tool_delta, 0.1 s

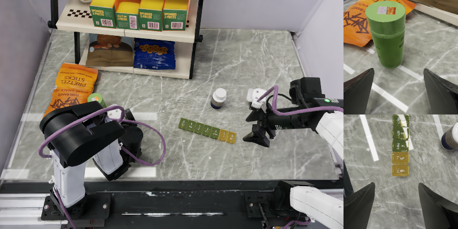R 244 628 271, -73 65 21, 28 1 96, 68. L -206 706 342, -54 8 84, 84 -3 54, 78. Camera 755, 1 89 45, 100 -2 0

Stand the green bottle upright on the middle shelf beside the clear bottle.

R500500500500500500499 L477491522510498508499
